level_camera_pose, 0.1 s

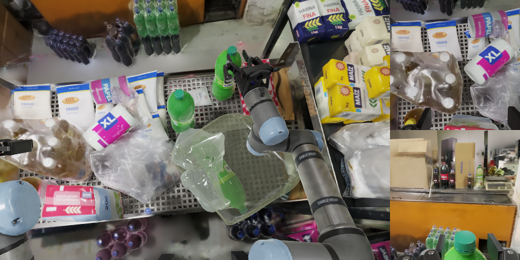R 137 720 479, -26 21 94, 96 0 27, 52. L -440 588 144, -1 94 34, 100 0 4, 87. Camera 1082, 0 96 29, 100 0 0
R534680370474521594596500527052 L390647286499594534600500504087

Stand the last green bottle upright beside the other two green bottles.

R535680368474523594597505525053 L390647286498594534600500504087
